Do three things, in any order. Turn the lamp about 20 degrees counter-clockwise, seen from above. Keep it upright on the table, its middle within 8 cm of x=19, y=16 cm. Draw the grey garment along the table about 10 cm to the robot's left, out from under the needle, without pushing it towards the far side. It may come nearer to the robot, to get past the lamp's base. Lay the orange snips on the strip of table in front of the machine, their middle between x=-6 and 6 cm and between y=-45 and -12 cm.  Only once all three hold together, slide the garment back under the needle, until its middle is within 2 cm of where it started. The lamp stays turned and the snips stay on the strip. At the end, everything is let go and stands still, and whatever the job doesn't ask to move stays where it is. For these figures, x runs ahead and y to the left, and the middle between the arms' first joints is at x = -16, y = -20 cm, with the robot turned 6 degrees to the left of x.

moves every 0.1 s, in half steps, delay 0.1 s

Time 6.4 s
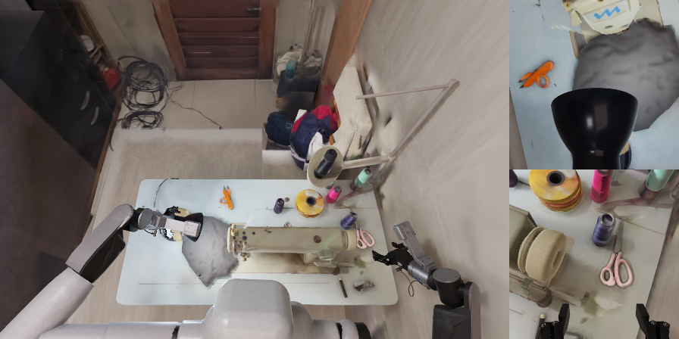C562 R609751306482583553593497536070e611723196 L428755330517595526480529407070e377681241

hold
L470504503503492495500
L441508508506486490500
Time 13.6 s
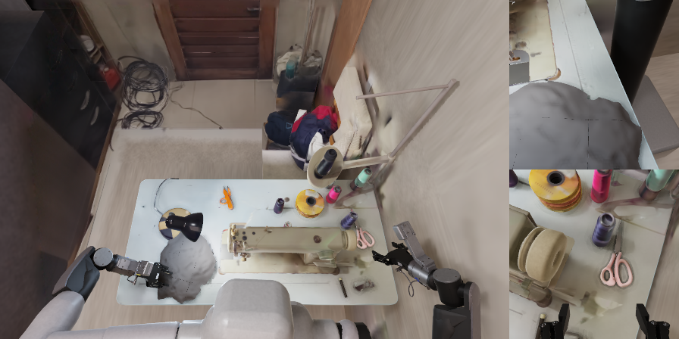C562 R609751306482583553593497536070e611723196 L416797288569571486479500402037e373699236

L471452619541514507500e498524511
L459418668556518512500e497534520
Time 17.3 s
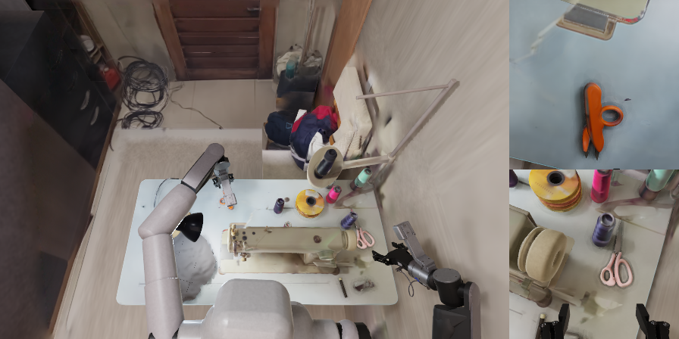C562 R609751306482583553593497536070e611723196 L466788384498600509405501470037e429709310

L497498505
hold
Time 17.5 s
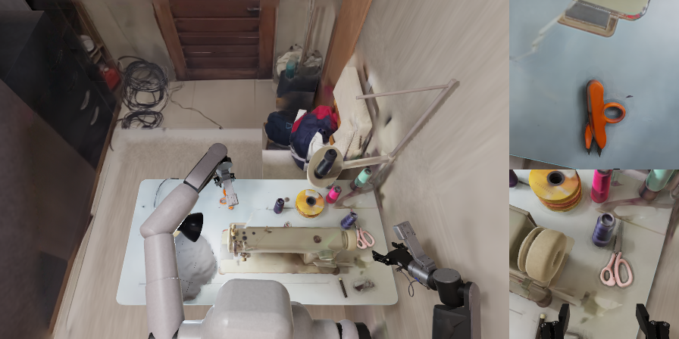C562 R609751306482583553593497536070e611723196 L467788385497599510404500471037e430709310

hold
hold
L501520494500498500527
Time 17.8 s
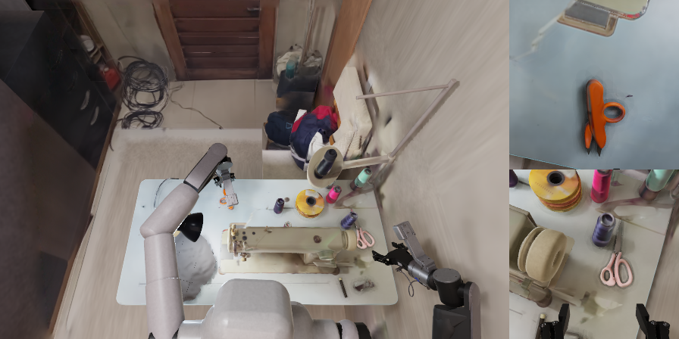C562 R609751306482583553593497536070e611723196 L467788385497599510404500471037e430709310

L504540486500496500527
L502554482499498502518
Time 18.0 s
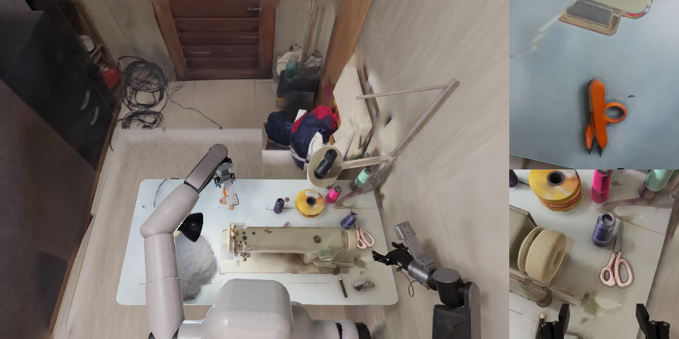C562 R609751306482583553593497536070e611723196 L467790384497599511405500470054e430709310

L499550487e504504500
L498542492e508498503
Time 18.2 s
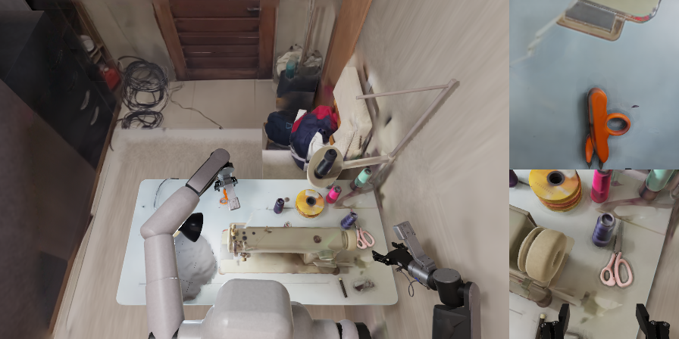C562 R609751306482583553593497536070e611723196 L468795383497599510405500469064e430711310

L495530497
L497524501
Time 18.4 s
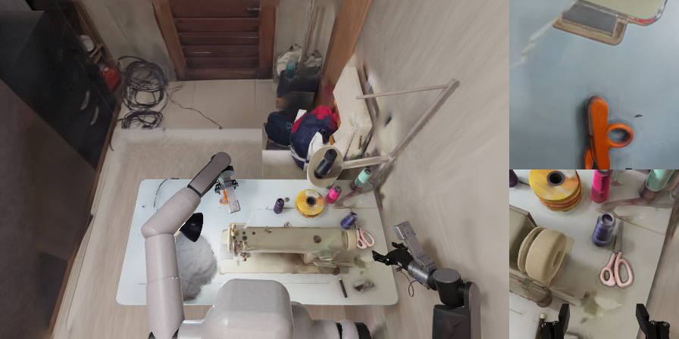C562 R609751306482583553593497536070e611723196 L467799382497599510405500469064e430711310

L500522500
L499518497
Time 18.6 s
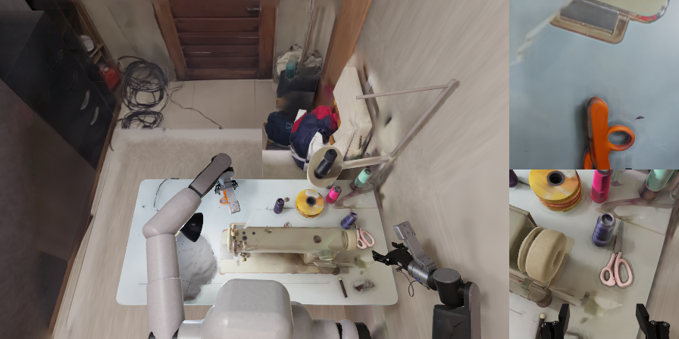C562 R609751306482583553593497536070e611723196 L467801382496599510405500469064e431712310

L499512497
L500512500
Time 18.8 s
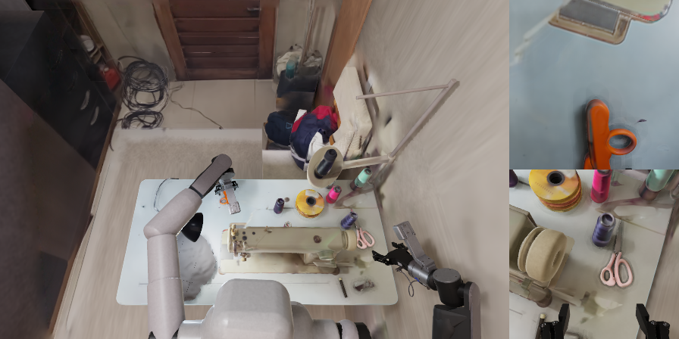C562 R609751306482583553593497536070e611723196 L467803382496599510405500469064e431712310

L500512500e511494502
L500514500e511494502
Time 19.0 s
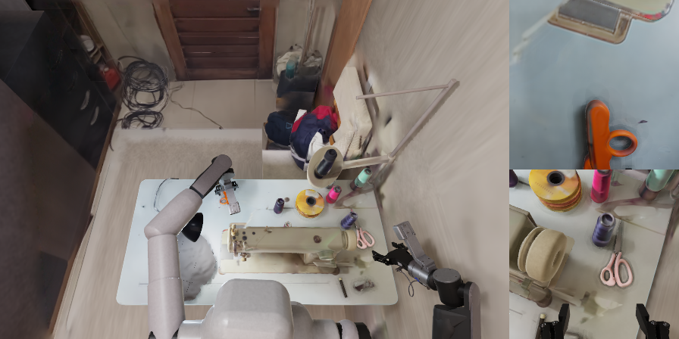C562 R609751306482583553593497536070e611723196 L468804382497599510405500469064e432713310

L493508503
L497504501
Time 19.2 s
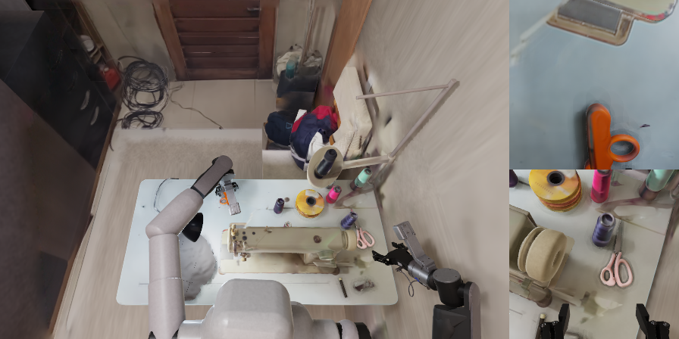C562 R609751306482583553593497536070e611723196 L467805382496599510405500469064e433712310

L500506500
L500506500
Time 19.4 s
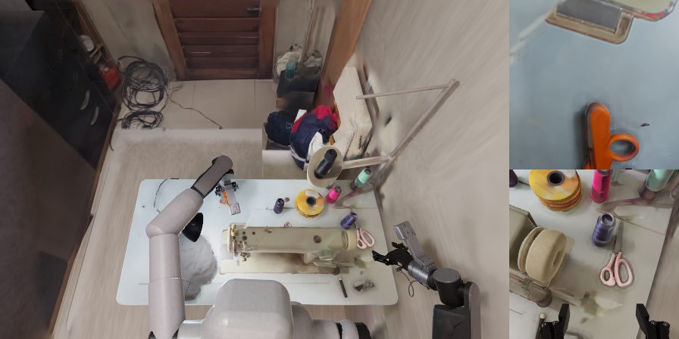C562 R609751306482583553593497536070e611723196 L467805382496599510405500469064e433712310

hold
hold
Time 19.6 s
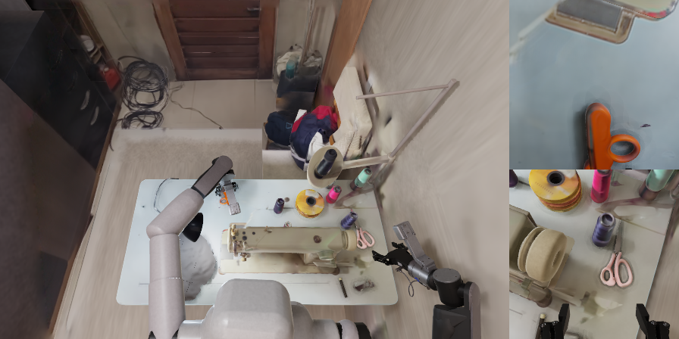C562 R609751306482583553593497536070e611723196 L467806383496599510405500469064e433712310

hold
L500500500498500499460
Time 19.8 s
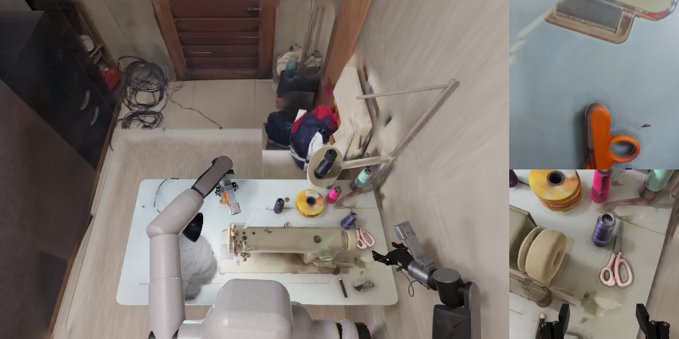C562 R609751306482583553593497536070e611723196 L467806383496599510405500469064e433713310

L500500500498500499460
L500500500500500500460
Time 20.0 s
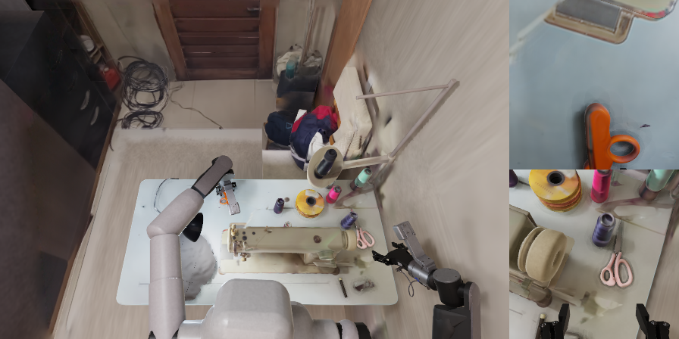C562 R609751306482583553593497536070e611723196 L467806383497599510405500469042e434713310

L501500498500500500468
L500500500500500500478
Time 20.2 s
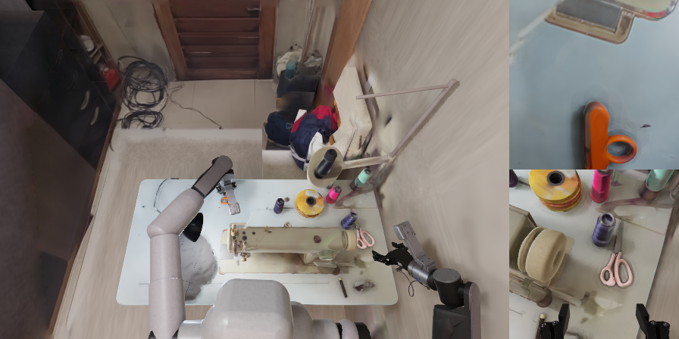C562 R609751306482583553593497536070e611723196 L467806382496599510405500469023e434713310

L497498501500500500478
L497498501500500500478
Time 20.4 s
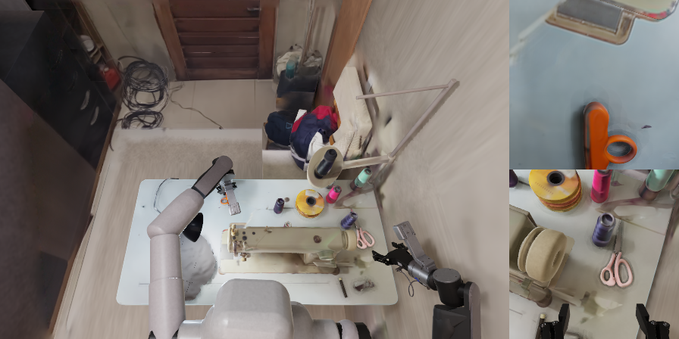C562 R609751306482583553593497536070e611723196 L467806382496599510405500470023e434713310

L500458500
L500418500
